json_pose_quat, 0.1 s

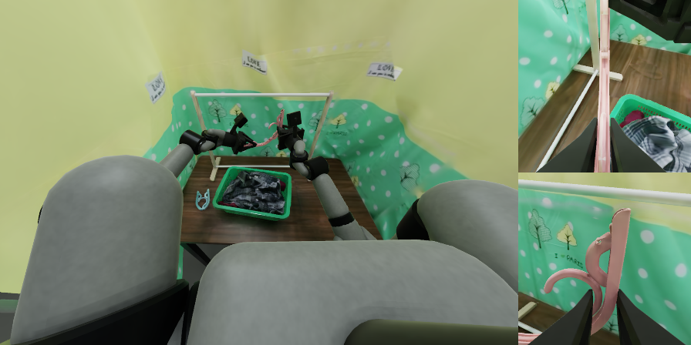R 610 -38 372, 94 35 4, 34 -94 9, 20. L 584 76 313, 30 -86 -42, -95 -32 -3, 11. Base. Camera 63 58 677, 69 -1 -72, -1 -100 0
{"right": {"position": [0.610, -0.038, 0.372], "rotation": [0.093, -0.674, -0.153, -0.717], "gripper": 0.020}, "left": {"position": [0.584, 0.076, 0.313], "rotation": [0.304, 0.679, -0.497, 0.447], "gripper": 0.011}, "base": [0.000, 0.000, 0.000]}

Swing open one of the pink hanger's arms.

{"right": {"position": [0.610, -0.039, 0.375], "rotation": [0.091, -0.672, -0.152, -0.719], "gripper": 0.010}, "left": {"position": [0.585, 0.073, 0.299], "rotation": [0.304, 0.678, -0.497, 0.447], "gripper": 0.008}}
